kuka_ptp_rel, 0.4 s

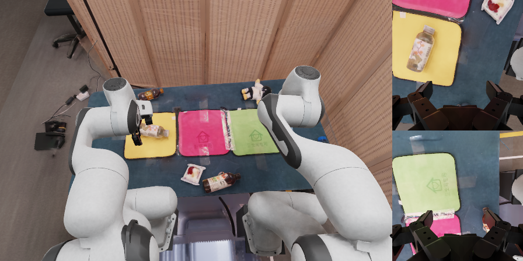R joints -1 -41 -1 -153 0 112 45, 330 -257 310, 0 1 -100, -100 2 0, 85. L joints 9 -43 2 -159 4 115 38, 301 316 275, -3 3 -100, -96 -27 2, 85. Camera -119 39 1117, 47 3 -88, 3 -100 -2

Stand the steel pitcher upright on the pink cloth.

L: PTP_REL {A1 5.31, A2 0.47, A3 2.63, A4 -2.00, A5 2.80, A6 2.44, A7 -1.43}
